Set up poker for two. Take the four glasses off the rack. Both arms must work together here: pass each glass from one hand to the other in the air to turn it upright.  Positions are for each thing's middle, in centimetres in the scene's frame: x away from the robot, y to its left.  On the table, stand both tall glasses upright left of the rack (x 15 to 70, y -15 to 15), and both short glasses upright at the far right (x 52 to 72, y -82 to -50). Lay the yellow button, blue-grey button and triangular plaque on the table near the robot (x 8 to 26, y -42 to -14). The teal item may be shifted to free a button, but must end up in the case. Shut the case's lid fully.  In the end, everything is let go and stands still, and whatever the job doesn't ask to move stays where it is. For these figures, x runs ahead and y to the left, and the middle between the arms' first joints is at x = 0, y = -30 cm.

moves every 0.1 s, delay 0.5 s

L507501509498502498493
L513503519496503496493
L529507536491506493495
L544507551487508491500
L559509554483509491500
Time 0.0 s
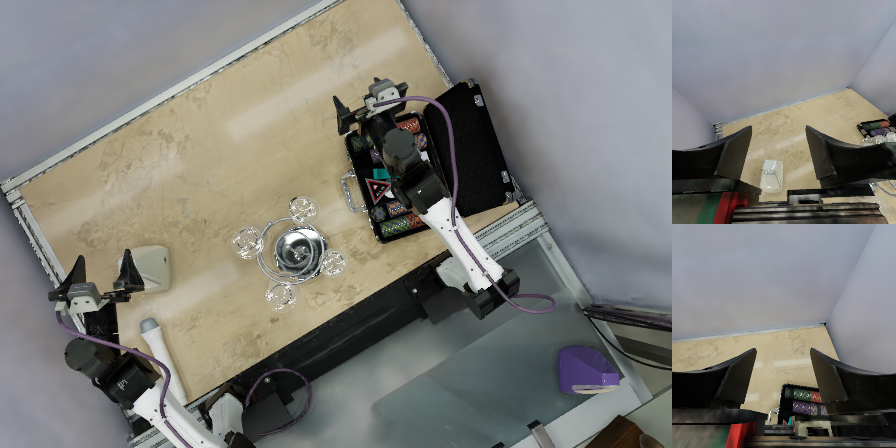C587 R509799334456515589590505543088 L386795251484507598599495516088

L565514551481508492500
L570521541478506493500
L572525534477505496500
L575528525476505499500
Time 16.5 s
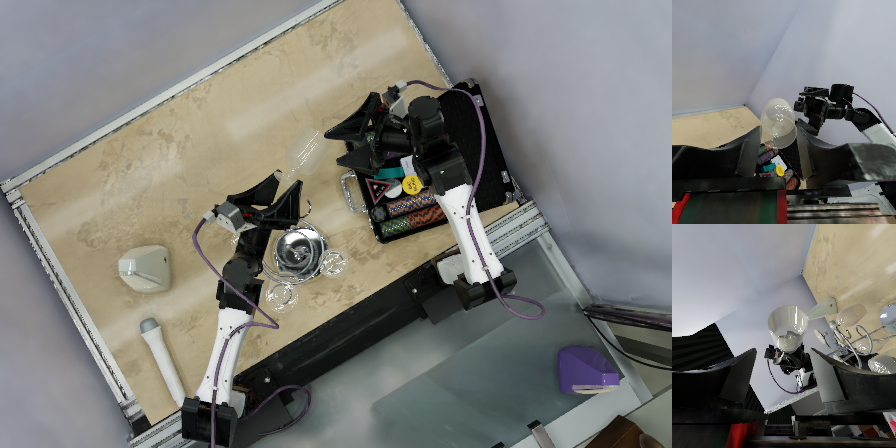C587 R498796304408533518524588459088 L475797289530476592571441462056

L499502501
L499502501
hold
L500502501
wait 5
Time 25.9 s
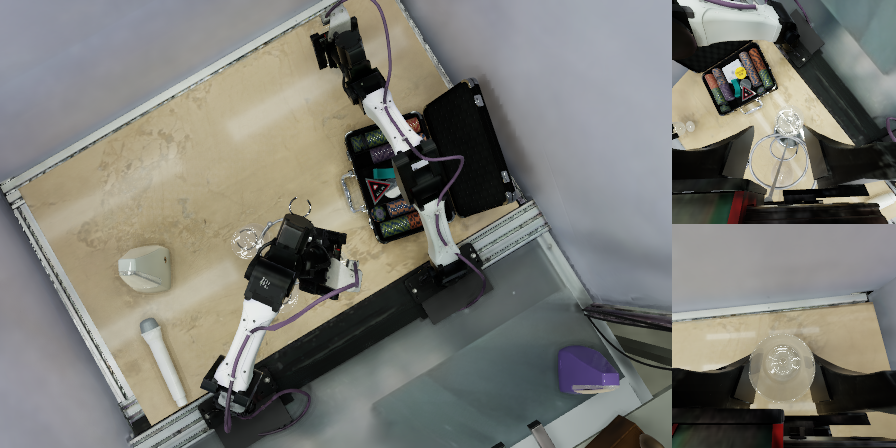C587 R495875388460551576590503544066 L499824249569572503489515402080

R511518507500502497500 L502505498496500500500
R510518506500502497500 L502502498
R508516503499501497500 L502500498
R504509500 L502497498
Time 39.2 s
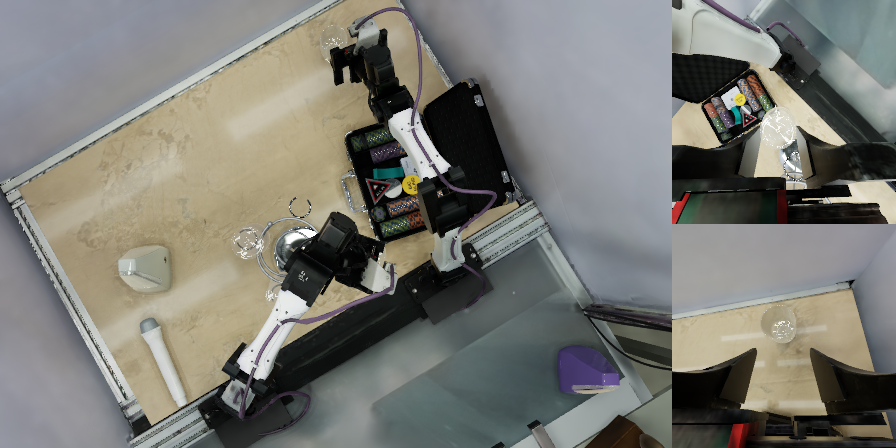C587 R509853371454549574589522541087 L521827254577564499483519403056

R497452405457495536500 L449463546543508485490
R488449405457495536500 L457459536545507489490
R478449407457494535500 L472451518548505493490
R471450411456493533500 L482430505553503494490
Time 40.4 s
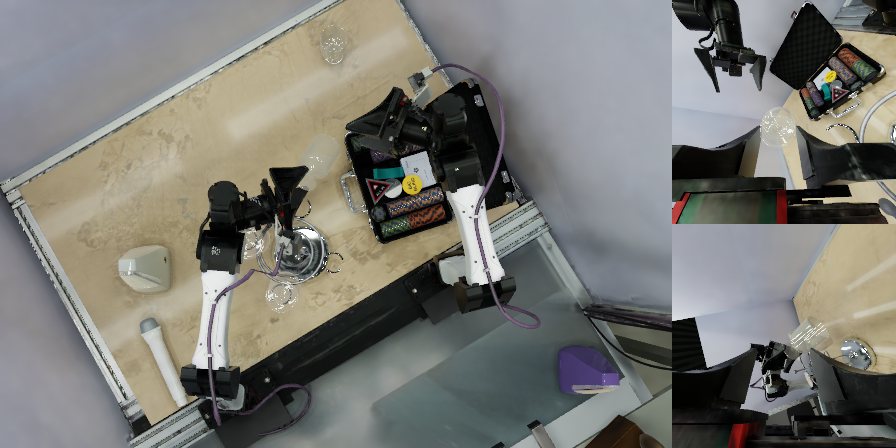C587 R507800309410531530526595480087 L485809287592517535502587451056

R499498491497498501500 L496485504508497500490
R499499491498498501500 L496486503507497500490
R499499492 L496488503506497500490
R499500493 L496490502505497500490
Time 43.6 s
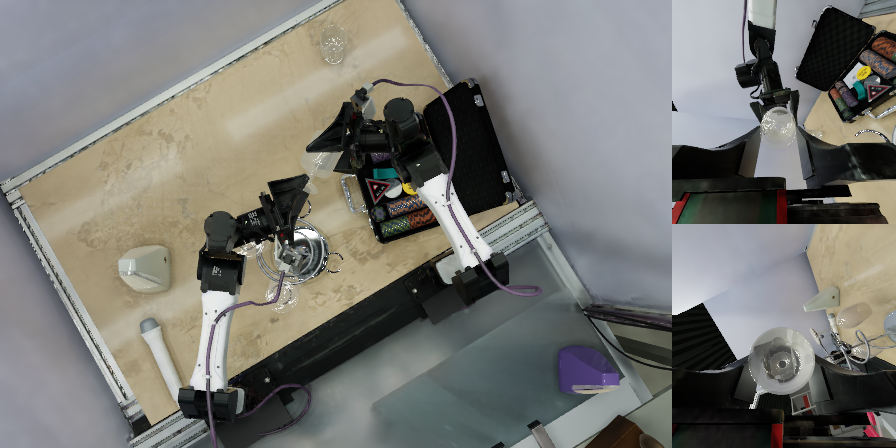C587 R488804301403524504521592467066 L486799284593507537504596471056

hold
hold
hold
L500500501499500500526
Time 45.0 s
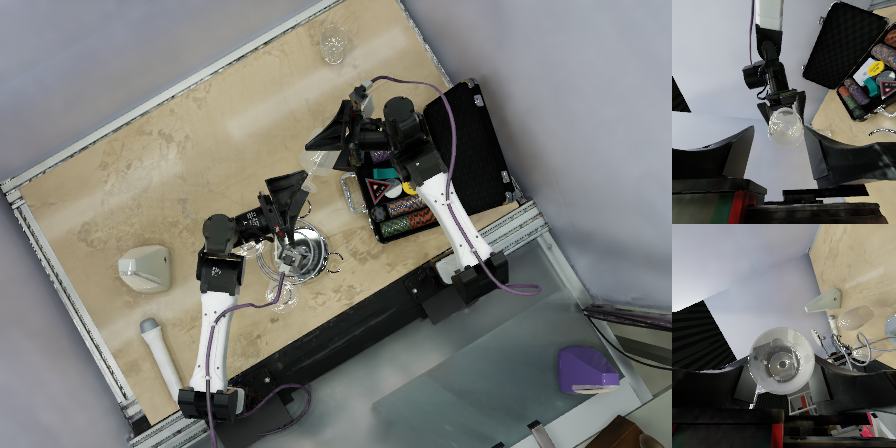C587 R487803302403522504520593469066 L486795285592504538505597477080

R501510507504501498490 L467499488498491499507
R503518514508502496490 L455489484499487497507
R505538531519504492490 L441482477498481491505
R507556546528506487490 L432476473497477485500
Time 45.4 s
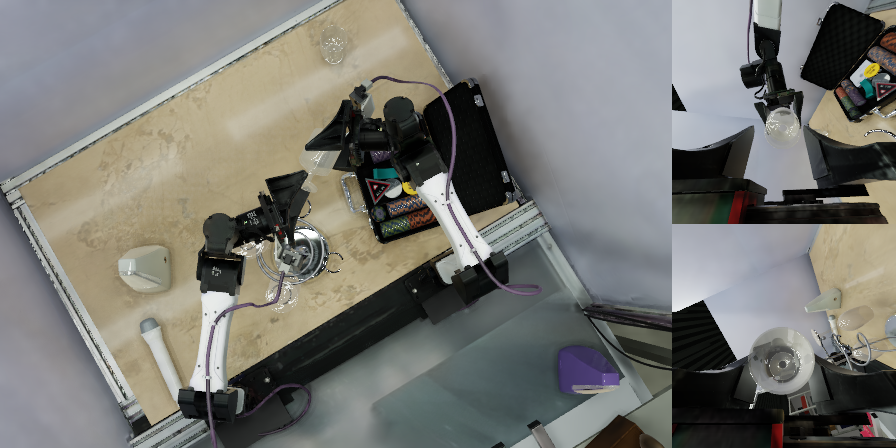C587 R487803302403522504520593469066 L486797285592505538505596473080

R509570559536508482490 L426475466497473479500
R510578563541508479490 L425473460499472475500
R509578562544506477490 L432476452501473472500
R509577562546505475490 L437478447503474470500
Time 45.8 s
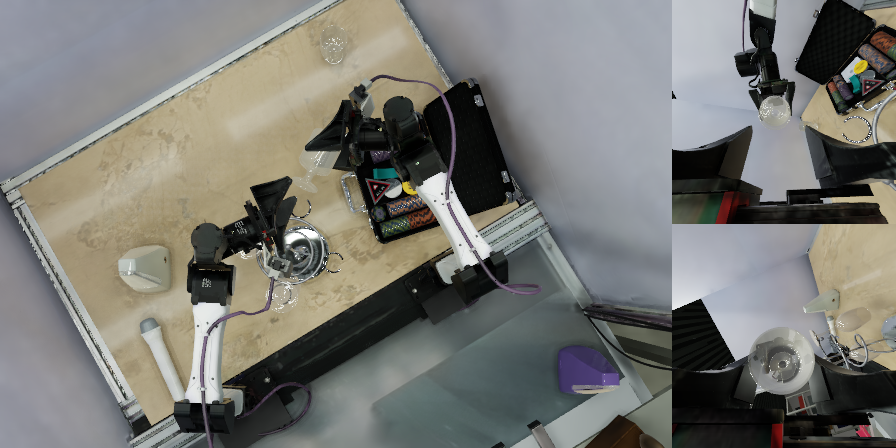C587 R487805303403524504522594474066 L474799279588506547510594468087

R507574562547504474490 L449482449505478470500
R506571562547504472490 L457485453507481472500
R501565560547503472490 L470487465508487477500
R498559560547503471490 L476490474507490481500
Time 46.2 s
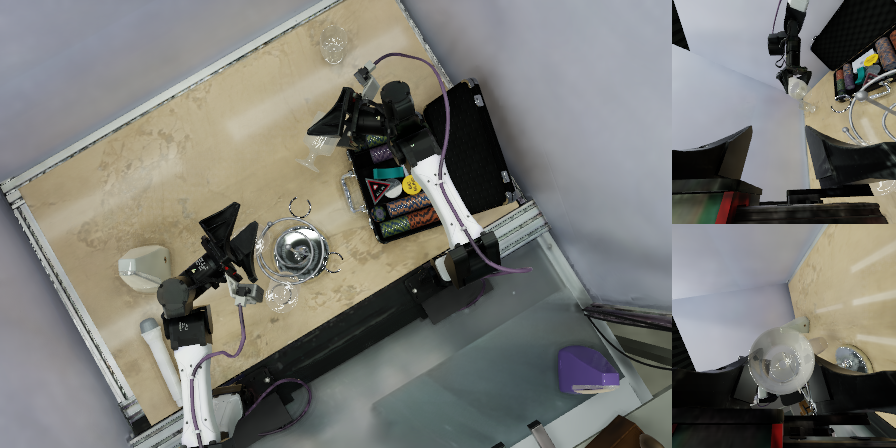C587 R489824319408535519536593502066 L451796265571494570538587469087

R489552555547503471490 L485490487506494487500
R485546553547504472490 L489492496505495492500
R484538549546506473490 L492492501504496495500
R486531547546508474490 L491494503503496497500
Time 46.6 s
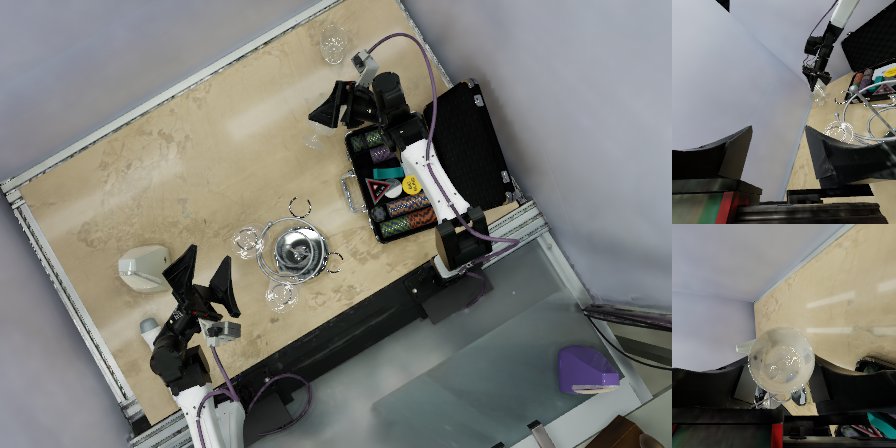C587 R490845336419546537558575533066 L438795248551477583564574481087

R492527540540509478490 L491496504502496498500
R496525534534509482490 L492497504502496499500
R503522525525508488490 L492498504502497499500
R507520519518507493490 L494499504501497499500
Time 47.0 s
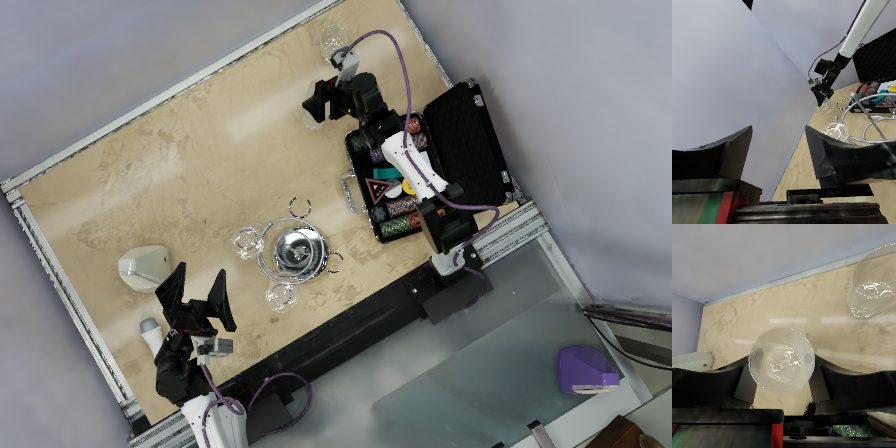C587 R484861348431548554572540557066 L437793243547470583571569485087

R508515512512505497490 L495501503
R506511509510504499490 L498501502
R506511505507504498490
R507510503505504498490
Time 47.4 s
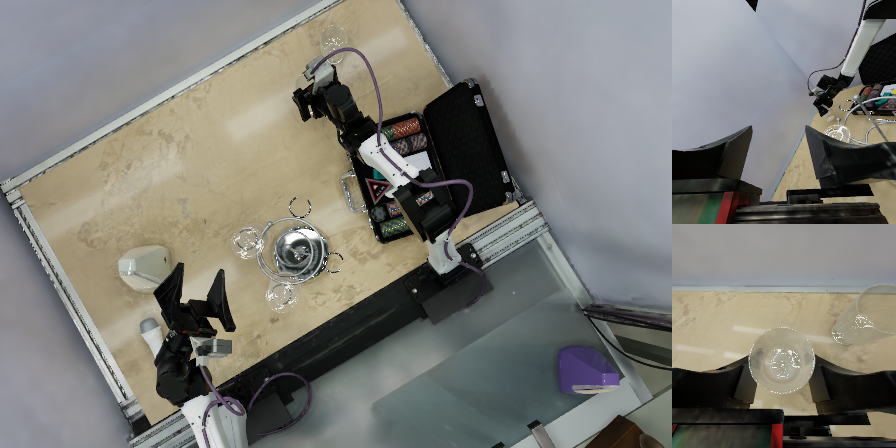C587 R479873355440543568578509562066 L436792244545468583572568488087

R508510501503504497522
R508510500502503497522
R508511500502503497519
R508513499501503496500
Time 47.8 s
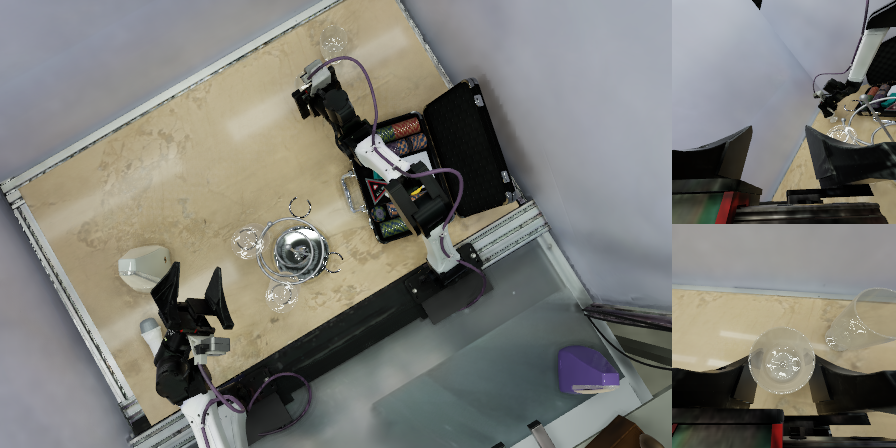C587 R479875358441537572579504562066 L434792244543467584573567490087

R508513498501503496500
R506511498500502497500
R503507499
R500503499
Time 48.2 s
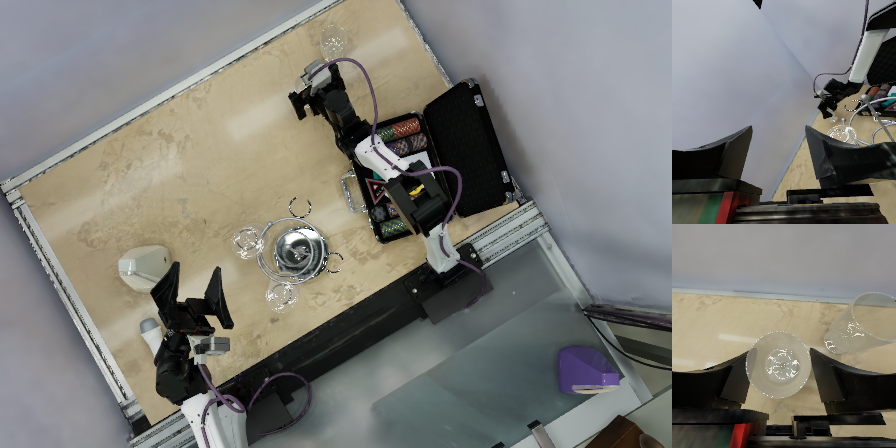C587 R479874359442535573579503561087 L434792244543467584573567489087

hold
R498500499
R498500499
hold
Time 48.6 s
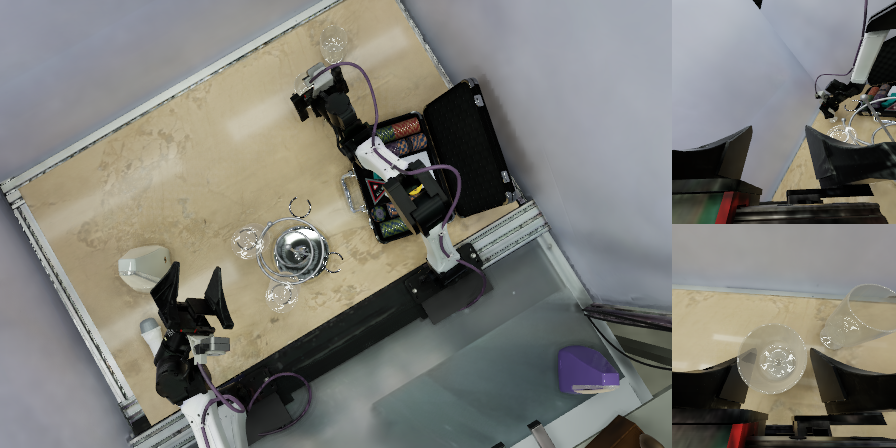C587 R482877359445536575581500559087 L434792244543467584573567489087

hold
hold
hold
R505496492
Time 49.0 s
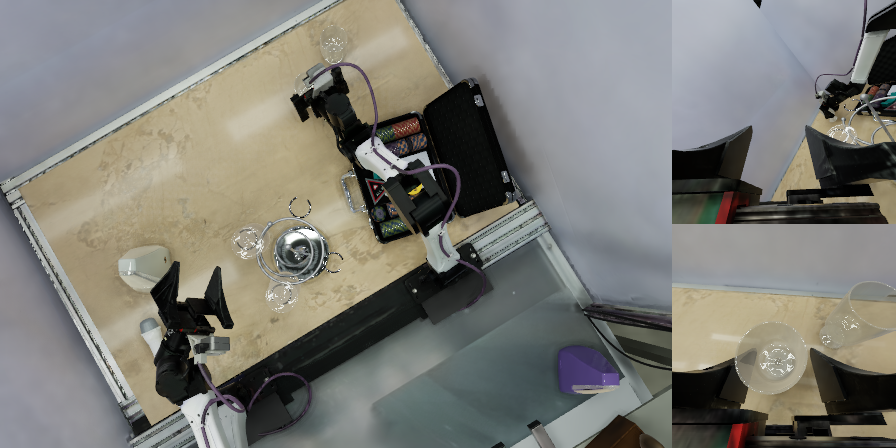C587 R482878359445536575581500559087 L434792244543467584573567489087

R511491485
R519485473
R523469468
R519438472507500505500
R514420477512499508500
R503411470518497506500
R497413459522494503500
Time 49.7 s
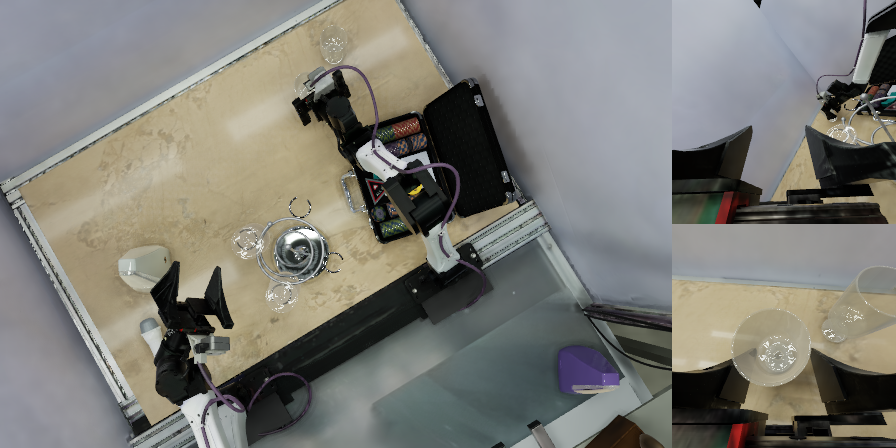C587 R485883354446541573581500559087 L434792244543467584573567489087

R493419448526493499460
R494420444529493498460
R503422443531495498464
R510423443531497498491
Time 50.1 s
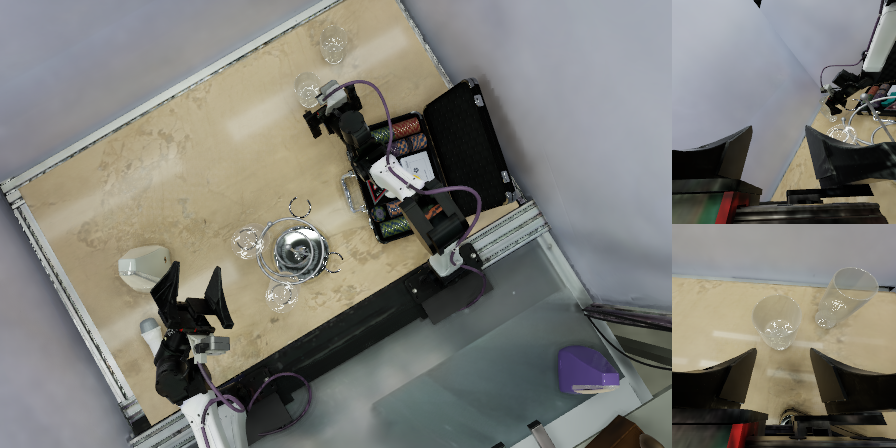C587 R490866345444533576580499560087 L434792244543467584573567489087

R516427440530499500494
R519431437529500502500
R521442432524499506500
R522452429520498508500
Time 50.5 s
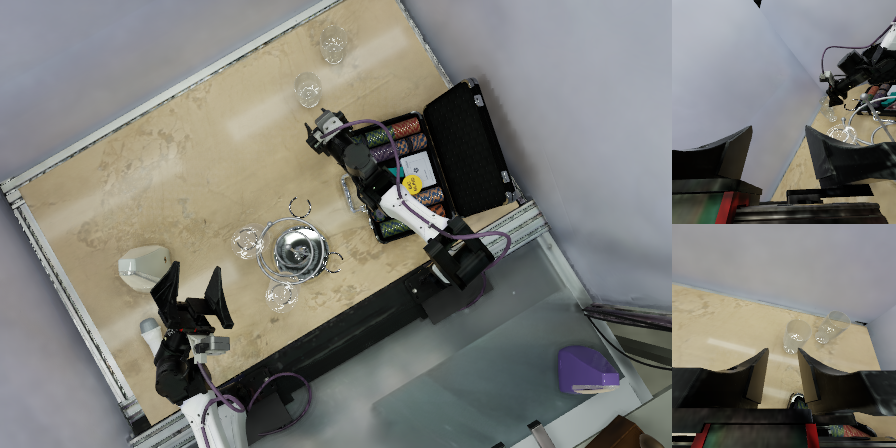C587 R486844326435514575573483567046 L434792244543467584573567489087

R521464426511496511500
R519472424504494514500
R515485423494491515500
R513495424486488516500
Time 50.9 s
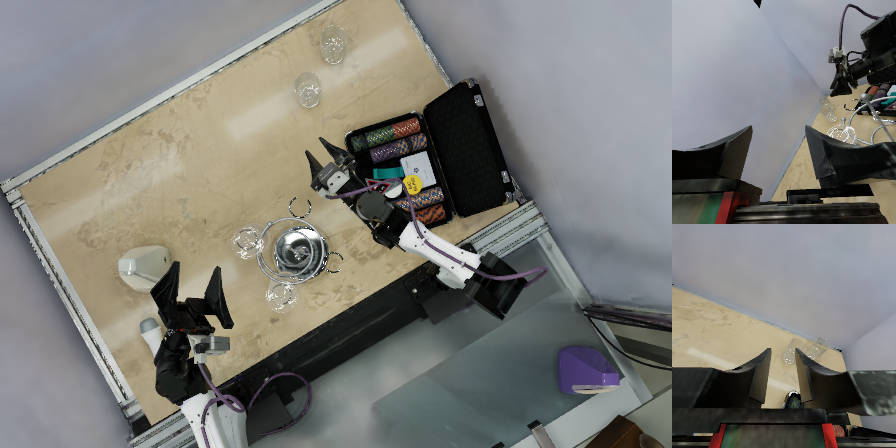C587 R488823304429491570568466565040 L434792244543467584573567489087

R510506425477486513500
R509512426471484512500
R505521428468485507500
R502529429468486503500
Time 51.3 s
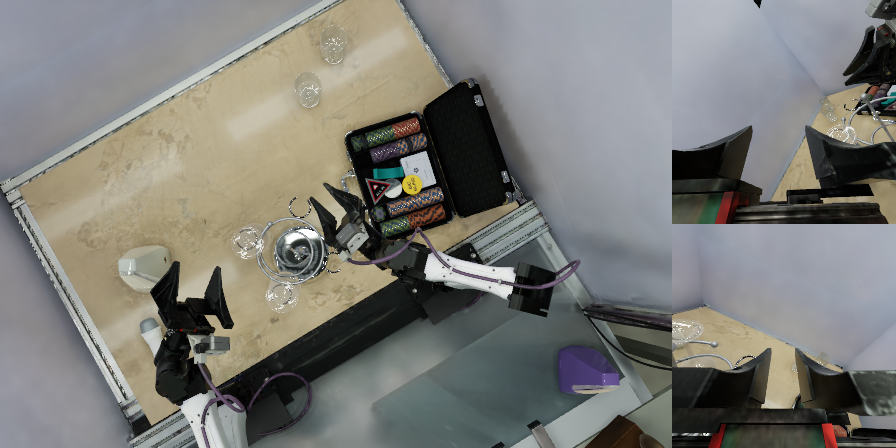C587 R491812275423474558563470571040 L434792244543467584573567489087

R494542436474491497500
R487552440480494493500
R476566459491501489500
R471571475498505488500
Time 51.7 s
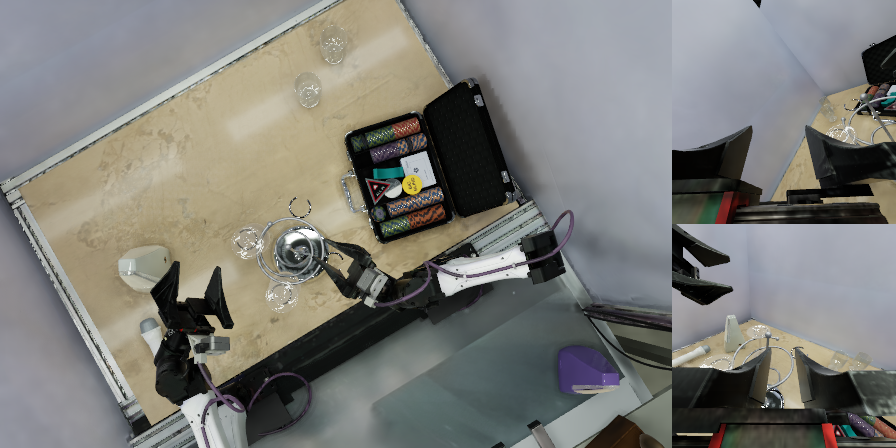C587 R492813246413475544546494588040 L434792244543467584573567489087

R471564496502508490500
R474553508503508492500
R481534516502507496500
R486523515501505498500
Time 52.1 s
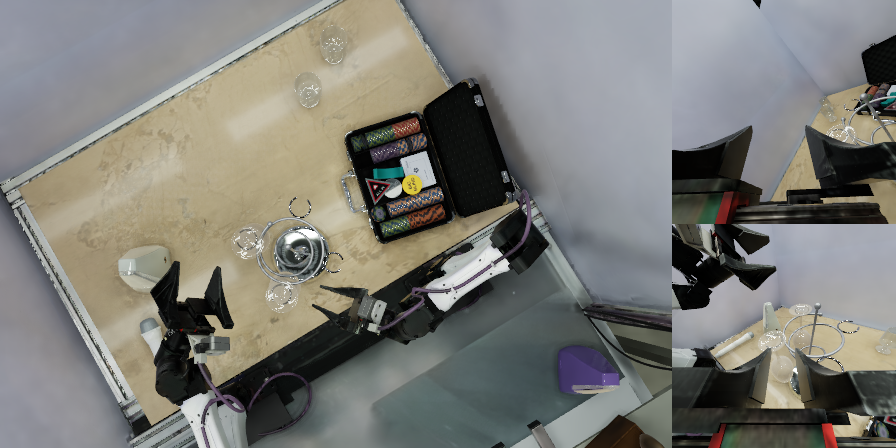C587 R488828224407490536535506593040 L434792244543467584573567489087

R492509509
R495502505
R497499503
R498499502
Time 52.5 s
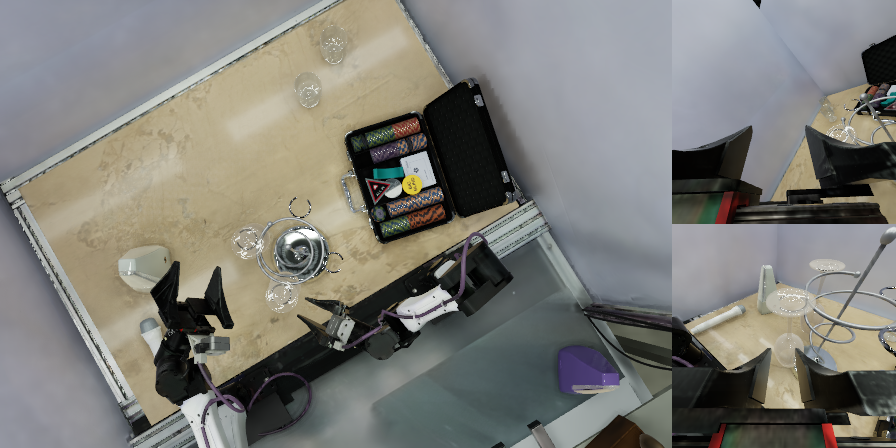C587 R479850222409500542541492591040 L434792244543467584573567489087

R498500502
R498501502
R499501502
hold
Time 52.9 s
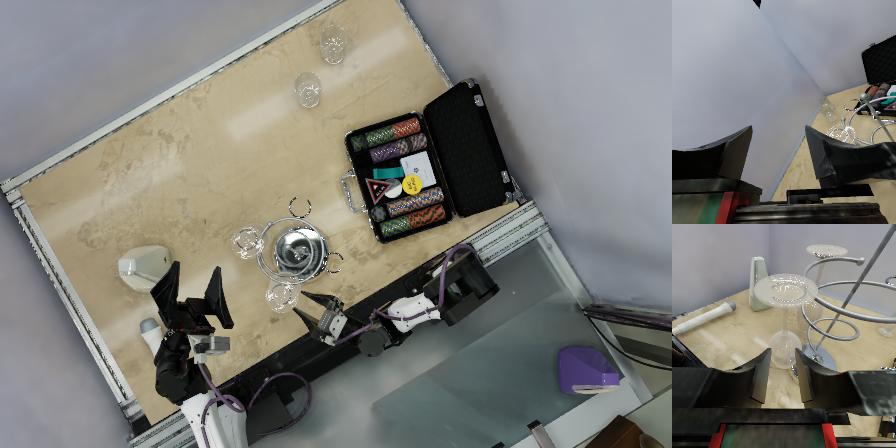C587 R478852224410500544544493589040 L434792244543467584573567489087

hold
hold
hold
hold
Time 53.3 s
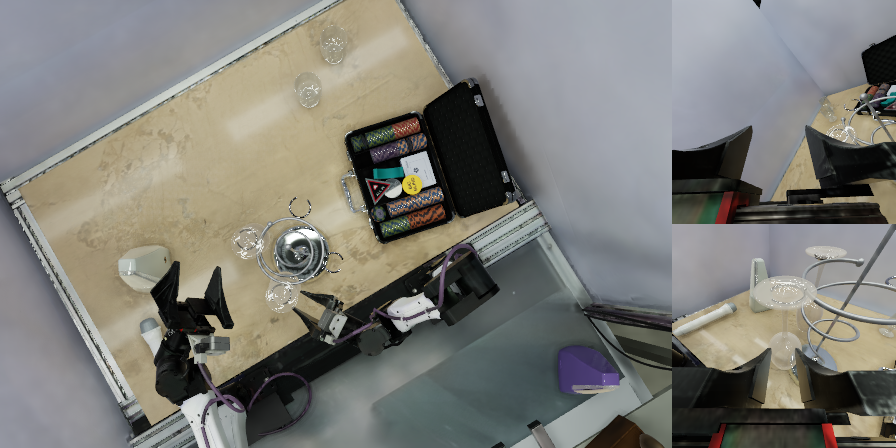C587 R477852225410500544544493590040 L434792244543467584573567489087

hold
hold
hold
hold
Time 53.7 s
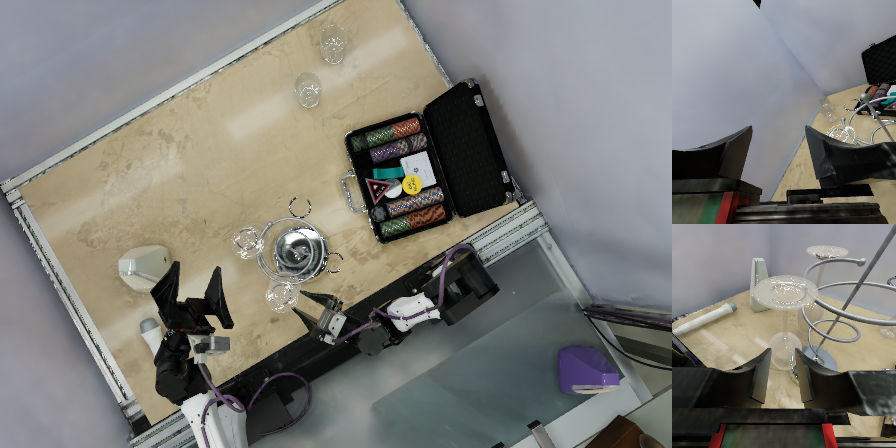C587 R477852225410500543543492590040 L434792244543467584573567489087

hold
hold
hold
R493500504500503500500
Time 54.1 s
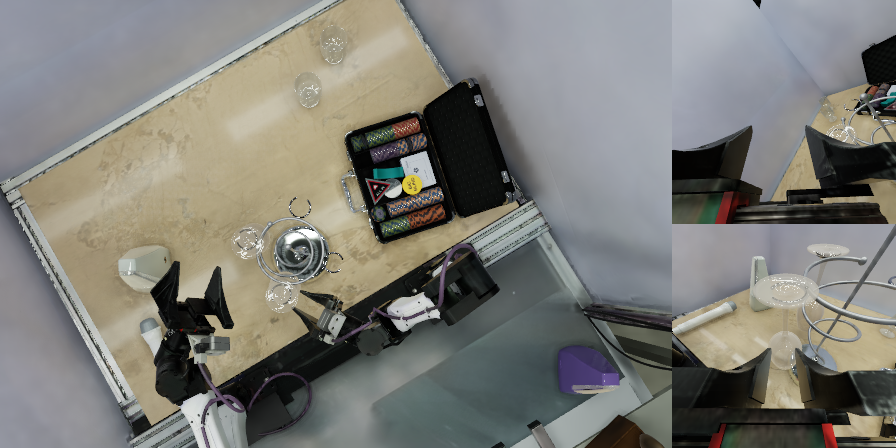C587 R477852225410501543543492590040 L434792244543467584573567489087

R486500507499505500500
R480500510499507500500
R474498509499507500500
R474497507499507501500
R476497507500506501500
R483498503500504501500
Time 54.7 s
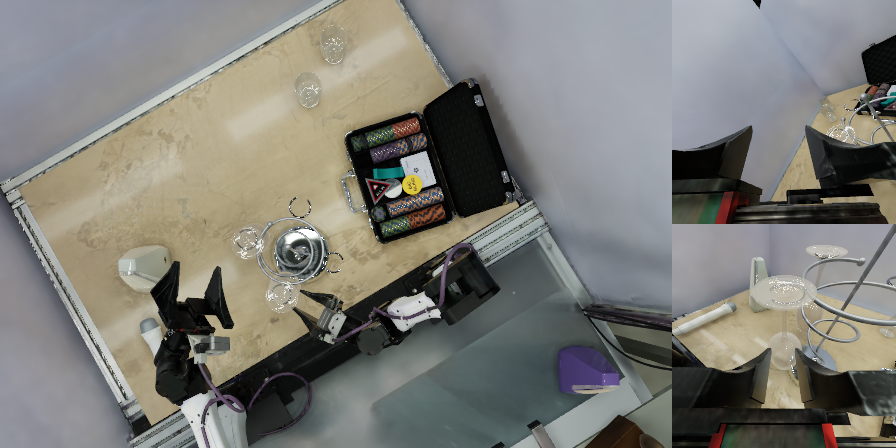C587 R477852226411501545545492589040 L434792244543467584573567489087

R488498500
R492496497
R493495496
R493495496
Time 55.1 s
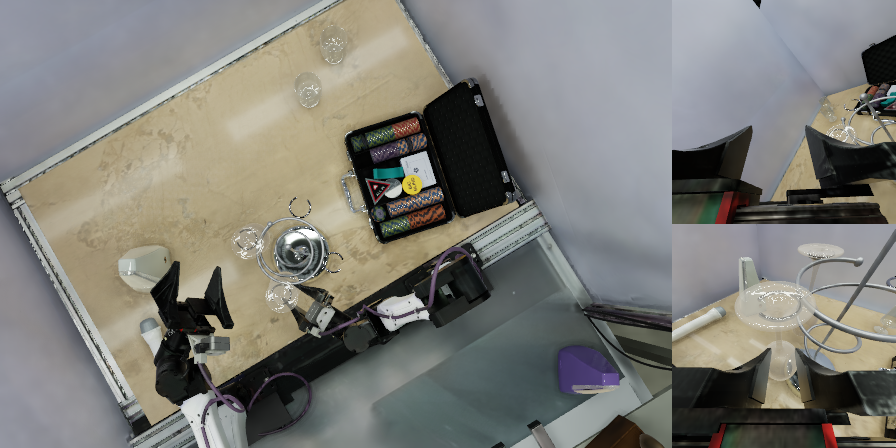C587 R471853230415501552552493585040 L434792244543467584573567489087

R492495496
R494495497
R497496498
R499497500
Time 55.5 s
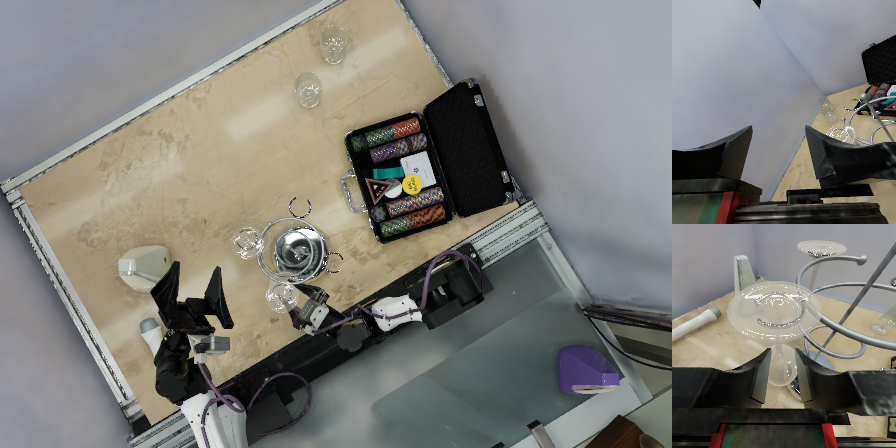C587 R469853231415502553553492584040 L434792244543467584573567489087

hold
hold
hold
hold
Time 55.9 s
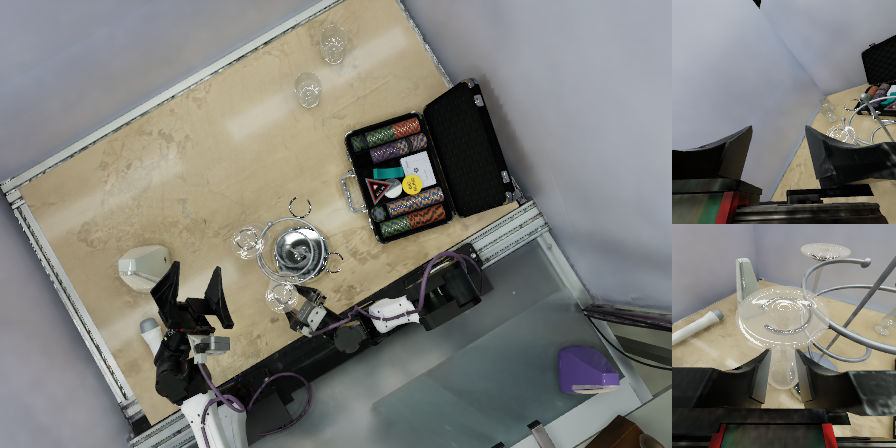C587 R468853230415501553553493585040 L434792244543467584573567489087

hold
R501501500500500499460
R501501500500500499460
R501501500500500499474
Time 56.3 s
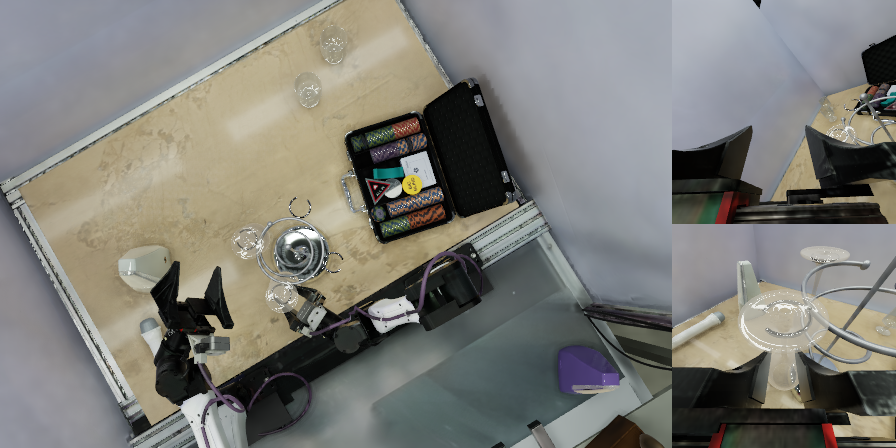C587 R467852230415500553553494585040 L434792244543467584573567489087

R501501500500500499488
R501501500500500499488
R501501500500500499488
R499497500499500501490
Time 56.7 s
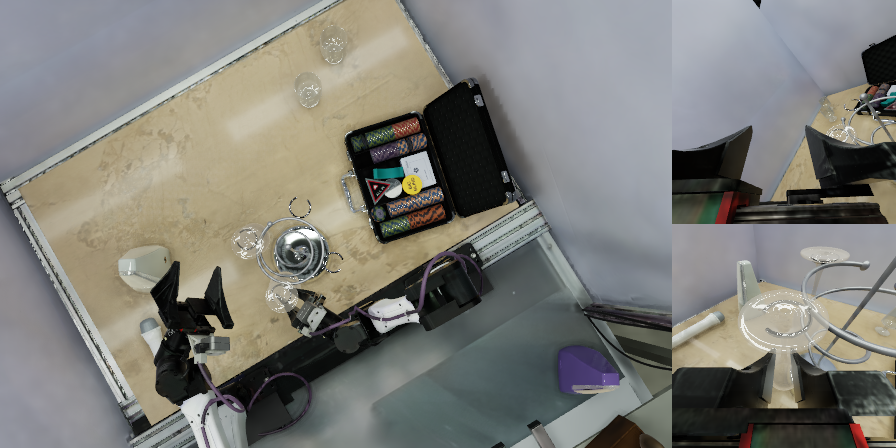C587 R467852230416500553553494584013 L434792244543467584573567489087

R498493500
R496491495499499502490
R494490491498498503490
R493490485498497504490
R491491482497496504490
R490493474497495504490
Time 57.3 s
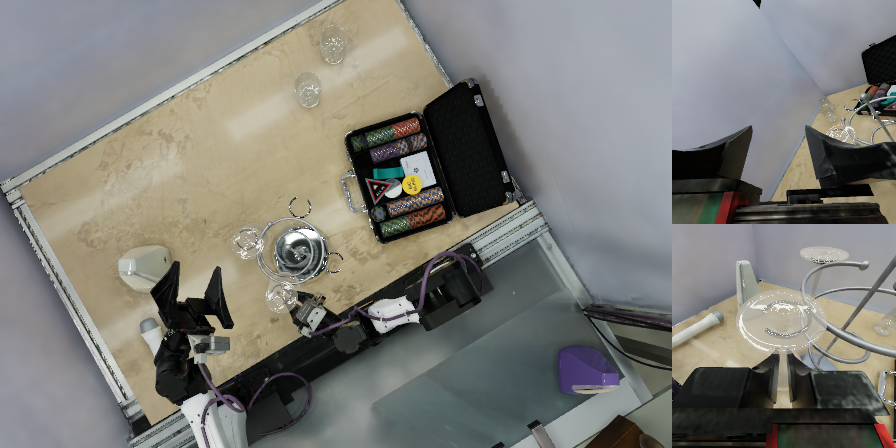C587 R467852230416501554554493584013 L434792244543467584573567489087

R489496469498493503490
R489497469498493503490
R491497471498494503490
R493496480498496504490
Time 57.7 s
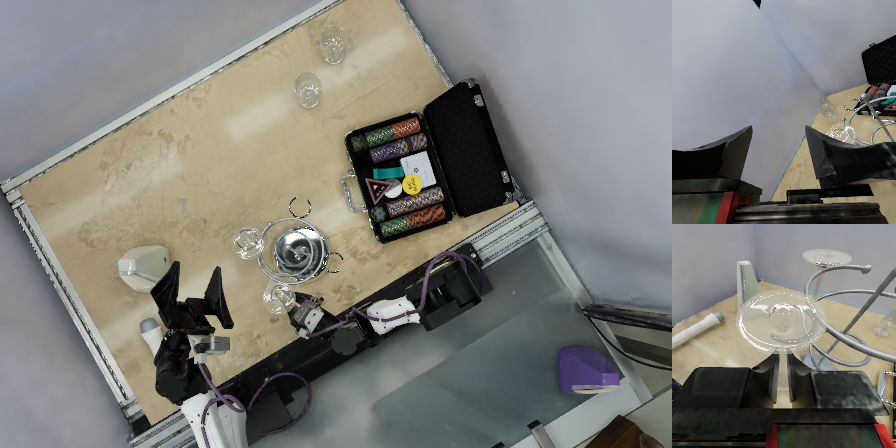C587 R466850229415500553553493584013 L434792244543467584573567489087

R495495487497497504490
R497495493497498504490
R498493495497499504490
R498493495497499504490
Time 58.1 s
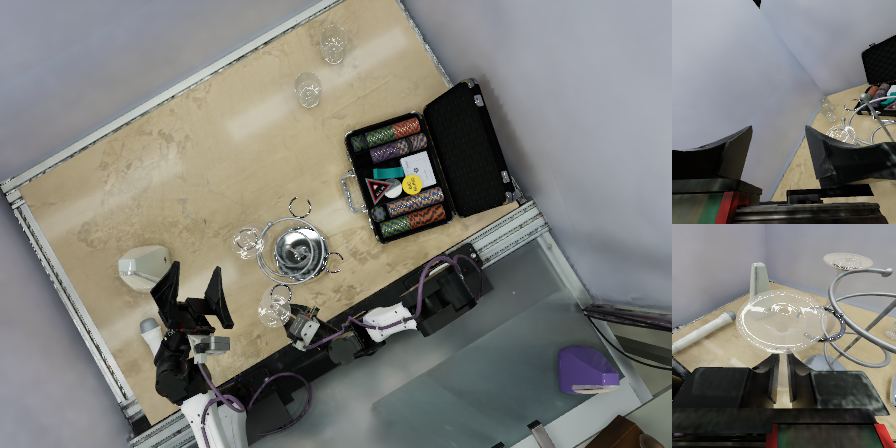C587 R463851221413501549548493587013 L434792244543467584573567489087

R498493495497499504490
R498494495497499504490
R499495495498499504490
R499496496498499503490
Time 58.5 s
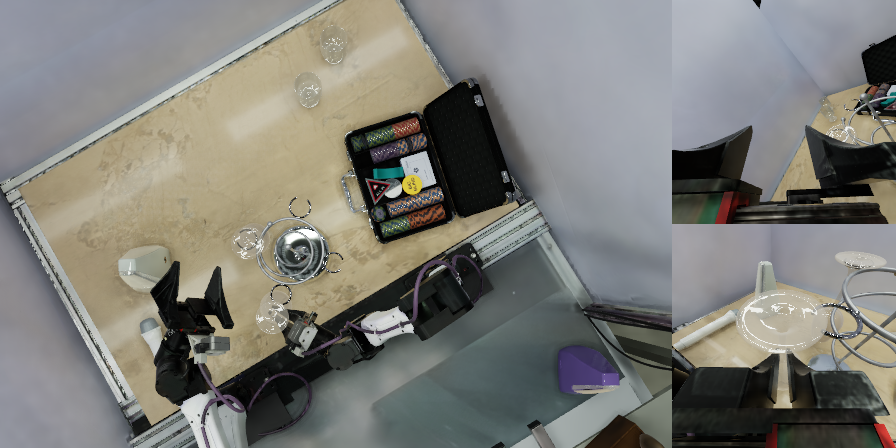C587 R462851219412501547547493588013 L434792244543467584573567489087

R499498498
hold
hold
hold
hold
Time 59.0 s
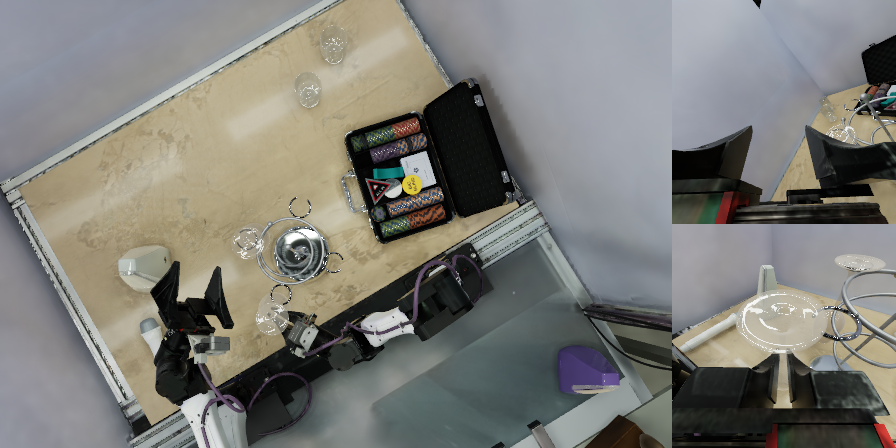C587 R462850218412499547547496588013 L434792244543467584573567489087

R500492495496499501490
R501485490491499502490
R503466484481498505490
R507449481473498508490
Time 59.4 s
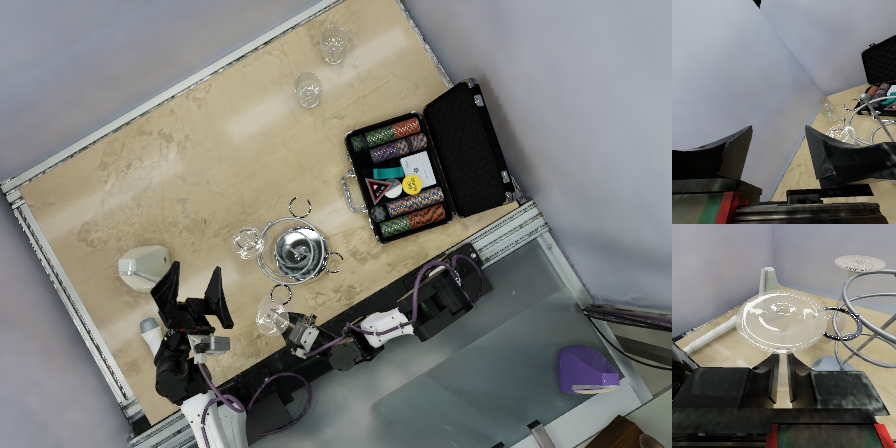C587 R462849218412499547547497588013 L434792244543467584573567489087

R508436492467498509490
R508435503464499508490
R506448521464498504490
R503460531465496501490
R501471546465494498490
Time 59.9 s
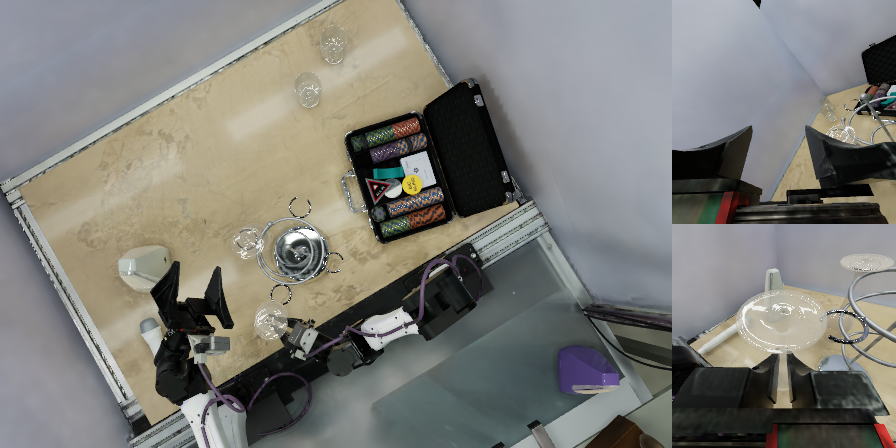C587 R461842213410501544544511589013 L434792244543467584573567489087

R502476552464492497490
R506478555463490496490
R510479555461488497490
R511480551461485497490
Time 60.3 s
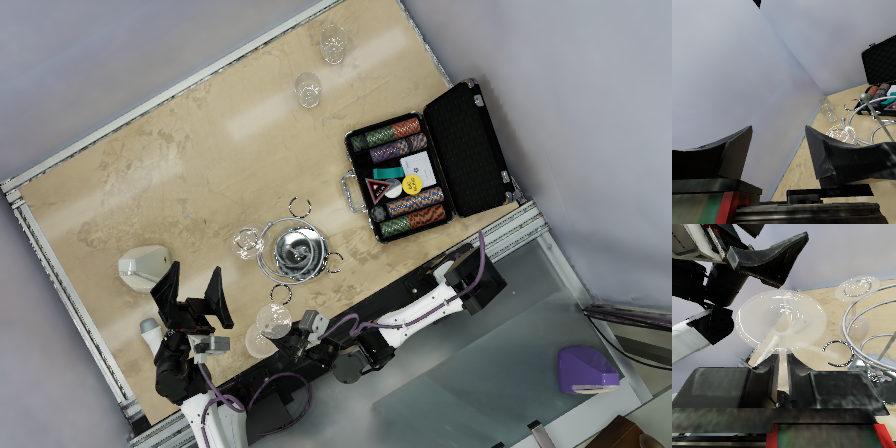C587 R462817215409503541537551578013 L434792244543467584573567489087

R511480545460483498490
R508478535459481499490
R505475526458480499490
R494478518458479498490
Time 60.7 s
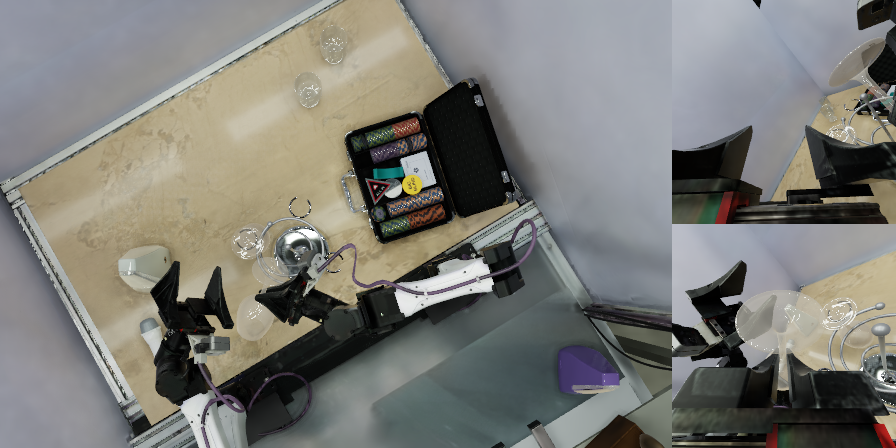C587 R461805238408514538535575557013 L434792244543467584573567489087

R486483515457479496490
R472492511457480494490
R463498511457481492490
R456508505461484491490
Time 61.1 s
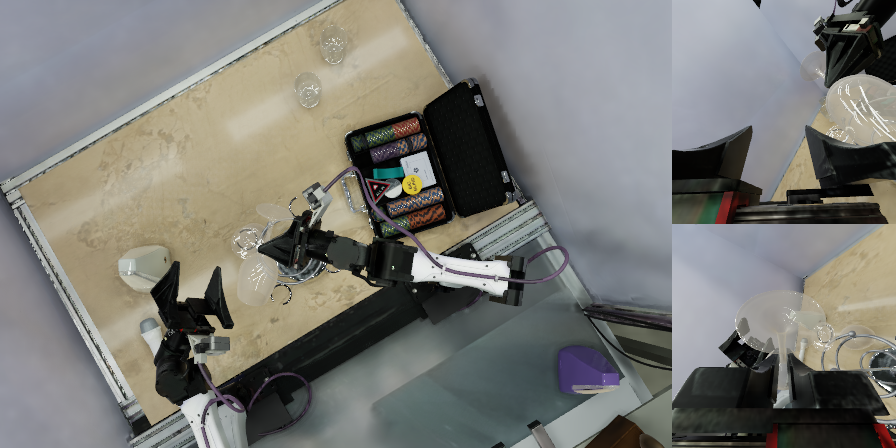C587 R463795259406523526530591528013 L434792244543467584573567489087

R455516501465486490490
R467519496473490490490
R477514493479492492490
R492506492486495495490
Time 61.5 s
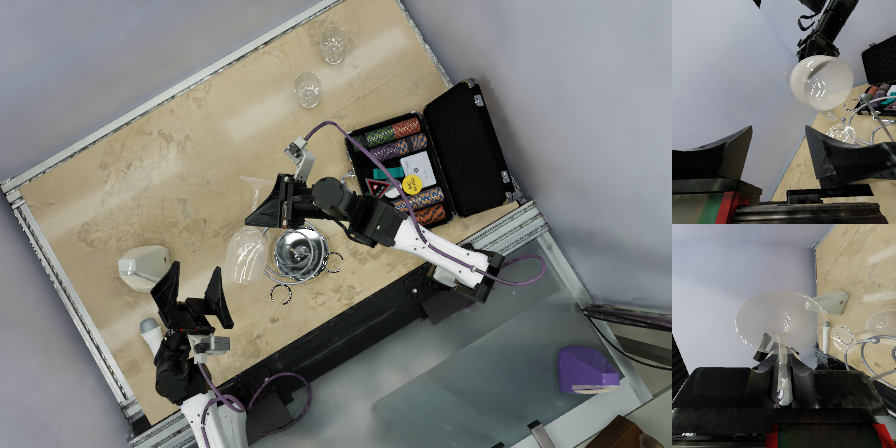C587 R454789269405530502530595497013 L434792244543467584573567489087

R501497492491496498490
R505495492495497500490
R505494493497497500490
R505495494497497500490
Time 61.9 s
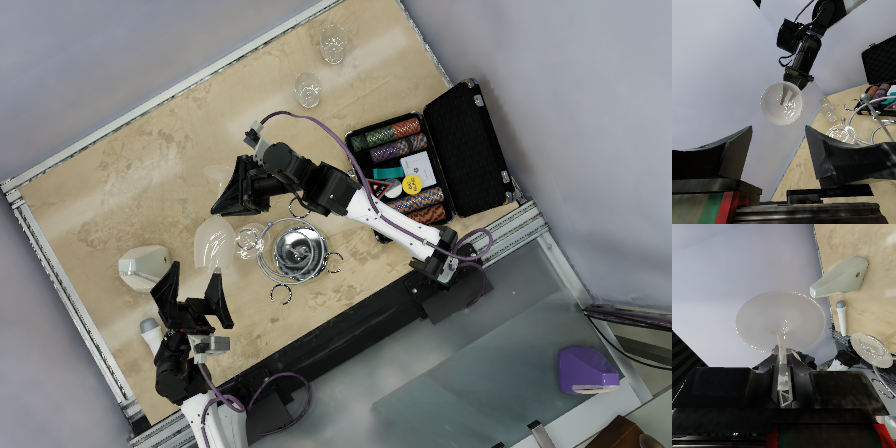C587 R439796273408537485540588474013 L434792244543467584573567489087

R505495494498497500490
R504496495498498500490
R503498497
R502498498
